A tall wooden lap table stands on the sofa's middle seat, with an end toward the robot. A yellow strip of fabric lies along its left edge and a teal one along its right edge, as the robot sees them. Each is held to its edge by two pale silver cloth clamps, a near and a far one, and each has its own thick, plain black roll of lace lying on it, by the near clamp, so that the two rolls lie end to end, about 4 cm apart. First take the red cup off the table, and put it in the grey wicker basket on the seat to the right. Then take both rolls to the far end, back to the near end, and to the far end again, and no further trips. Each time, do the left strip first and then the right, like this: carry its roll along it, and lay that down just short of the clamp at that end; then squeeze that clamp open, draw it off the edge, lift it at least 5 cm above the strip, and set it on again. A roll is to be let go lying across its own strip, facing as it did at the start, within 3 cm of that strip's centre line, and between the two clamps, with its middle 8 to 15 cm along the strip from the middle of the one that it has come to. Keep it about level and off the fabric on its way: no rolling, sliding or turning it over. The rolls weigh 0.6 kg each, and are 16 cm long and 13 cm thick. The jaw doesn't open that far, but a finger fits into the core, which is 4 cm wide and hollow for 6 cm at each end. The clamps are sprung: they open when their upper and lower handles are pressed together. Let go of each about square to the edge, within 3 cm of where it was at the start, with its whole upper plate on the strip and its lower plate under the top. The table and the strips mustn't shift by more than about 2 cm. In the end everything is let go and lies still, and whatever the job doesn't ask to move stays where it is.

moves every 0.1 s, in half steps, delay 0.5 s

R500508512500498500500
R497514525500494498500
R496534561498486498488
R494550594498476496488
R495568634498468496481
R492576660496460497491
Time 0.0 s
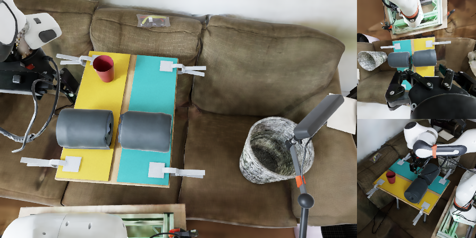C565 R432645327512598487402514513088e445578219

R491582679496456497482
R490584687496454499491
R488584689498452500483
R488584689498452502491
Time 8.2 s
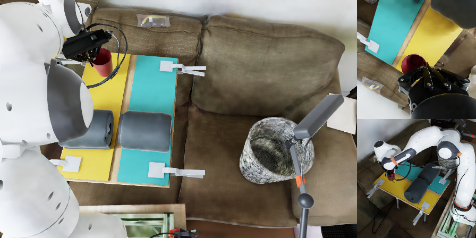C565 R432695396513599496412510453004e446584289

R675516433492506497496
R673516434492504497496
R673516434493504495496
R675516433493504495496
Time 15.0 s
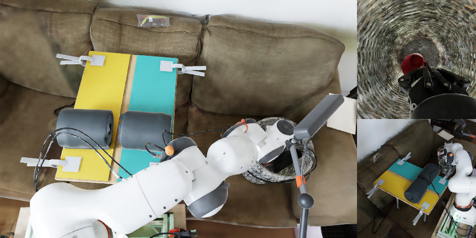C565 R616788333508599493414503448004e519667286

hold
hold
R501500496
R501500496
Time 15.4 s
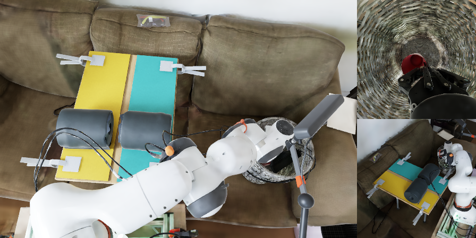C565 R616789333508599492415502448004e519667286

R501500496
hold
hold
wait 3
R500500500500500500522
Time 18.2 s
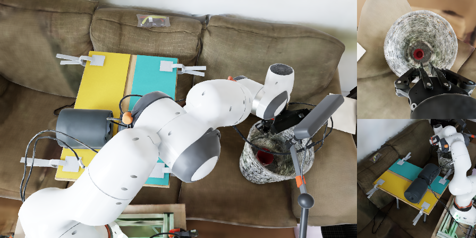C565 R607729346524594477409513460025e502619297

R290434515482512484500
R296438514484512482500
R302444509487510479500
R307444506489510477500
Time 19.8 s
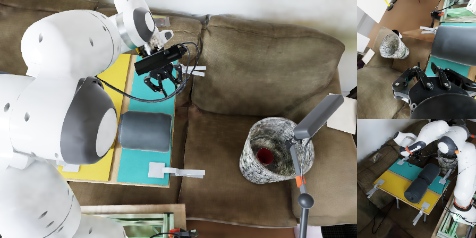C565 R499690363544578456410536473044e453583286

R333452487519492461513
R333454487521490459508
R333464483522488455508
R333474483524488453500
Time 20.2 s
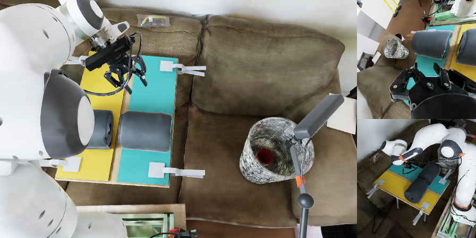C565 R470683363555573458416548474060e445581284

R336494477528486448500
R339508472529484444500
R352530462533482439500
R363546455534480435500
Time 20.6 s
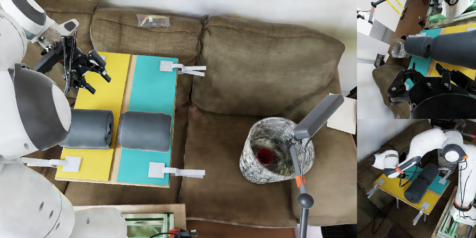C565 R442677358568565466427564475074e436582283

R393568449536478431500
R415584448535478429500
R450586456532480437500
R473584465529484446500
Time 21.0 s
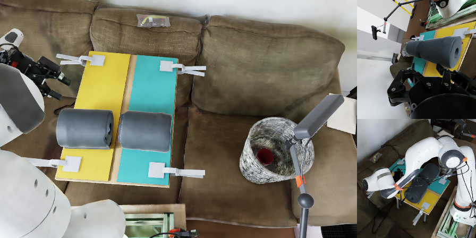C565 R414677349587545481451585481074e421589286

R496562484523488461500
R506540497519492471500
R505516509512494484500
R500502514509496495500
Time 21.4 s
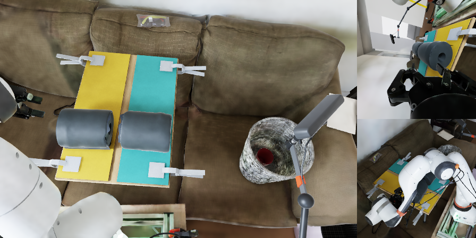C565 R402689337599515495484598491074e406601291

R494494517508496499500
R492492515506494501500
R494494513506494499500
R495496511504494499500
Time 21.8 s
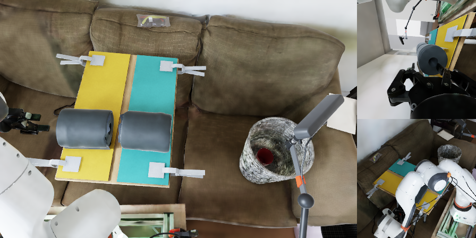C565 R403696334600500498500600496074e399610294

R495496509504494499500
R497498504
hold
hold
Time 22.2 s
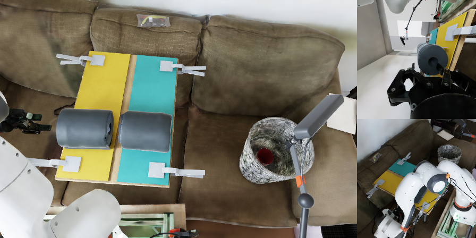C565 R403696335600500498500600498074e398611295

hold
hold
hold
R514498496
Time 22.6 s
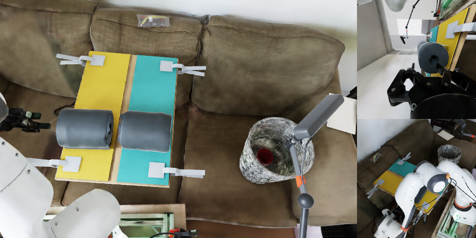C565 R402696336600499500501600500074e398611294

R524498495
R540496495
R554496493
R562496496
R564498498
R562500498499498506500
R558500499499498506500
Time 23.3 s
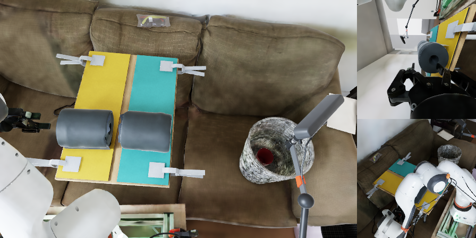C565 R404696336600498500502600500074e399610294

R554500497499498506500
R552502499501498506500
R550502500501498506500
R550502500501498506500
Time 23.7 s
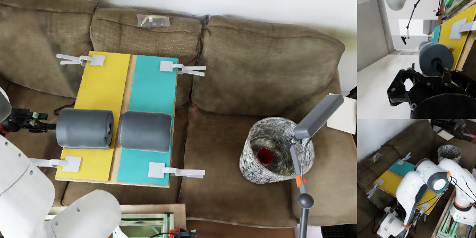C565 R410695335600497500503600500074e401608295

R544502500501498506500
R538502499499498508500
R530502500499498508500
R522502499499500506500
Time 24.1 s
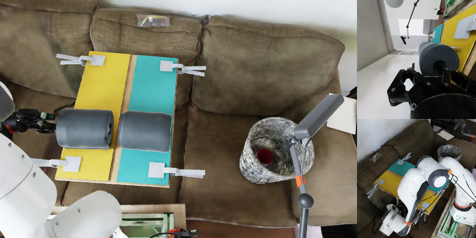C565 R416695335600497500503600500074e404605295

R518502500501500506500
R514504500501500506500
R514504500501500506460
R514504500499500506460
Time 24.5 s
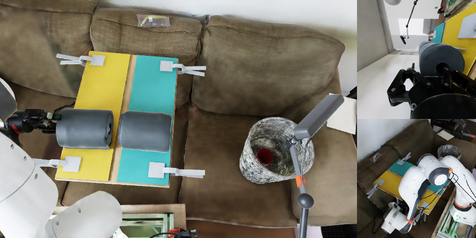C565 R420695335600497500503600500074e405604295

R514502500499500506460
R510500499499500504460
R504500499498500502460
R502498498498500500460
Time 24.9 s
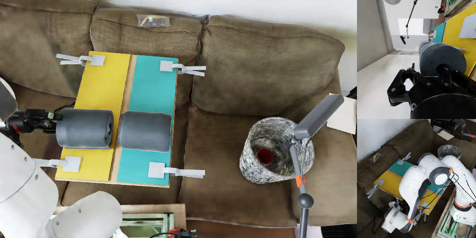C565 R420695335600497500503600500071e406603294

R502484500498500500460
R502468500498500498460
R500456502
R500446502
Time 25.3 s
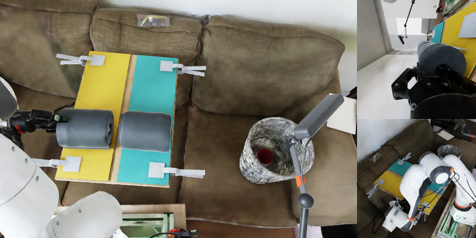C565 R422695335600500501500600500046e407601294

R500448502
R500456500
R498464498
R498470498499502494490
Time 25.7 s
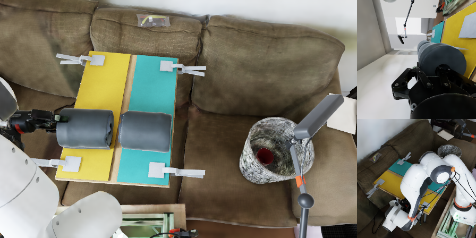C565 R422695335600501501499600500046e408600293

R498474498497502494490
R498474498499502494490
R498478498499502494490
R496484499
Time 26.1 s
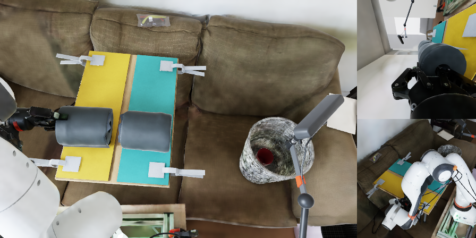C565 R422692336600503501497600500046e409598291

R494492501
R494498501
R494500501
R494502501
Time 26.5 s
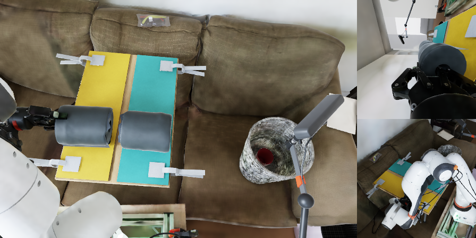C565 R423689336600501501499600500046e409597291

R494502503
R496502502
hold
hold
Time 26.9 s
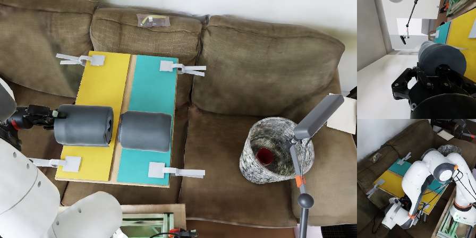C565 R423688335600500500500600500046e410597290

hold
hold
R498502516
R498502533
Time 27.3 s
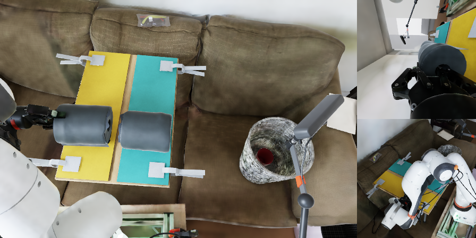C565 R422688336600500500500600500046e409597291

R501498570
R503498604
R507496636
R508498654
R507502664
R503506669500506500490
R502512661
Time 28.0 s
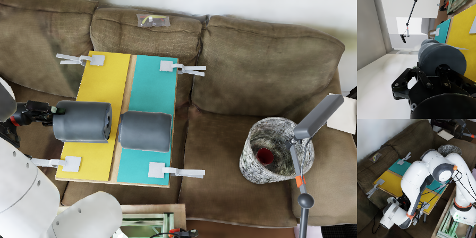C565 R421687342600500502500600500046e409599293

R499518653
R499526631
R496534613
R496546583
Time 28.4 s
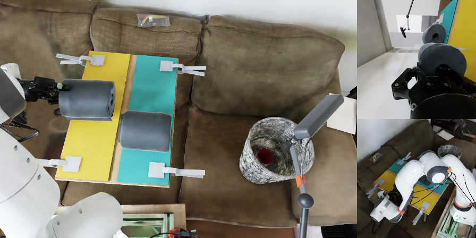C565 R423685365600500501500600500046e409606299

R496554563
R497556543
R498552531
R499542524
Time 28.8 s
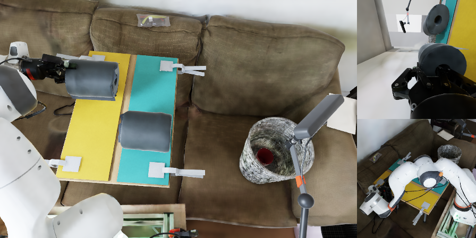C565 R424686384600501499499600499046e407616306

R501532522
R503520520
R505512520
R505510520
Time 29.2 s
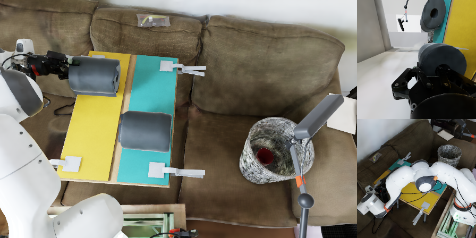C565 R423693389600501498499600499046e405625310

R505510520
R504512518
R504512518
R504510516
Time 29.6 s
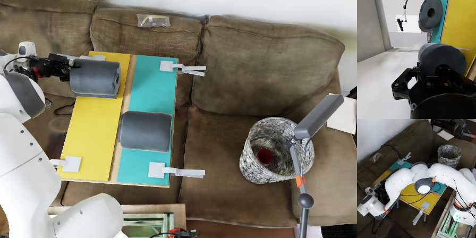C565 R423695390600500497500600499046e404628311

R502510512
R501508508
R501508506
R499508506
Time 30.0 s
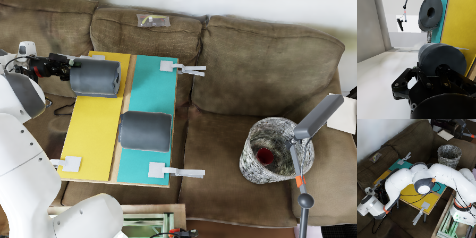C565 R423695390600500498500600499046e404629311

R499508506500498502528
R499506506500498502528
R499506504500498502528
R499506496500502500520
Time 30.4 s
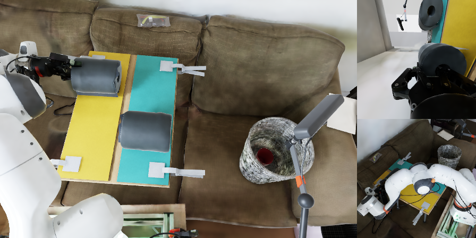C565 R423696391600499498501600500046e404629311

R483506490498502500511
R468504490
R442502489498500500500
R424500490498500500500
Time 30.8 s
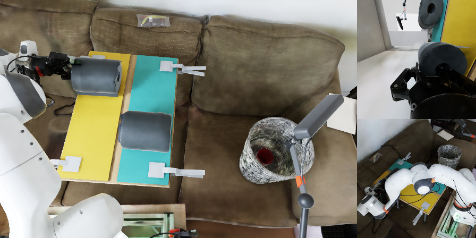C565 R423696393600500500500600500067e404630311

R406504492498494498500
R397510495500490498500
R389534514500474498500
R383556531502460498500
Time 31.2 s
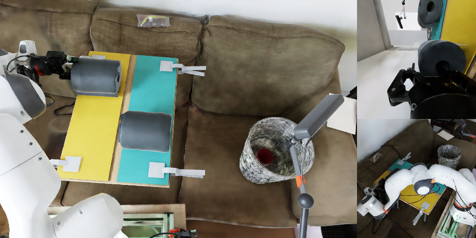C565 R421696394600500501500600500073e403631311

R392584554500444498500
R402602569500436498500
R421608573499432496500
R434608571499432496500
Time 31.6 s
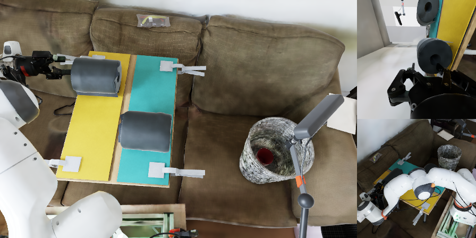C565 R406697395599501510498600501073e397636308

R453592560501440496500
R464574549502448498500
R484548532500464500500
R499528520500476502500
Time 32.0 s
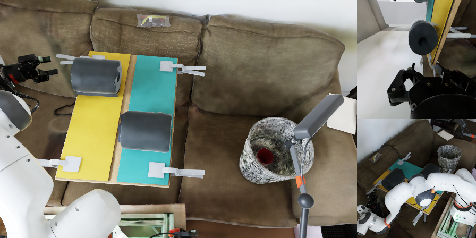C565 R388711406591501542499600500073e392642305

R507512505501488504500
R510506497501494504500
R509502491
R511500489
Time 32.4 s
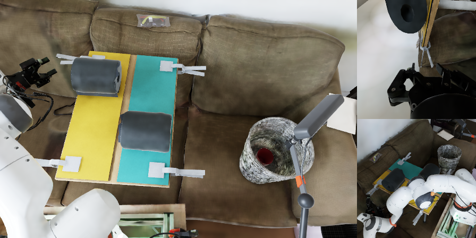C565 R380724417574499567502600499073e392646305

R510500487
R510500487
R511500489
R509500489
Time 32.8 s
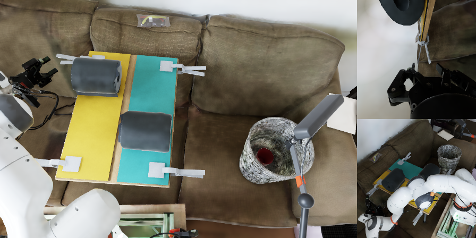C565 R379725419570499571503600499073e392646306

R507500491
R505502495
R504502498
hold
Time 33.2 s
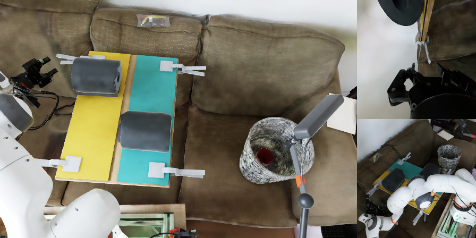C565 R379725419570499571501600500073e392645305

hold
hold
hold
hold
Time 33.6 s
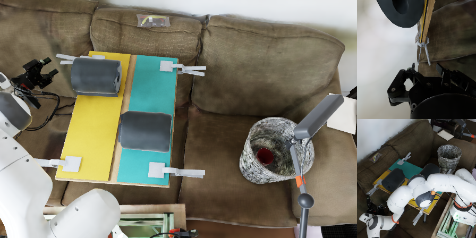C565 R380725417570500571501600500073e392643305

hold
hold
hold
hold
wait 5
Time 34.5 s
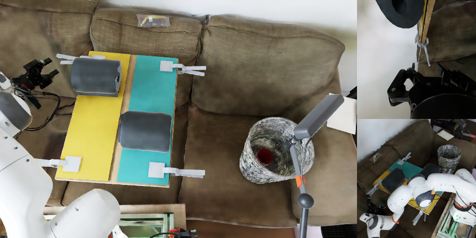C565 R381725418570500571500600499073e393642306

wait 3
R509502511
R521502522
R535502536
R545500549
R545500551
R540498547
R527500537502496498500
R518500530
R506500519
R502500512
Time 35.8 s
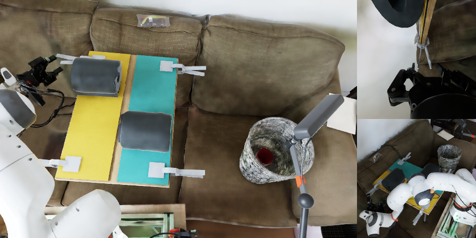C565 R387725423571501570499600499073e395642308

R497500506
R497500506
R497500506502496498460
R497500506502496498460
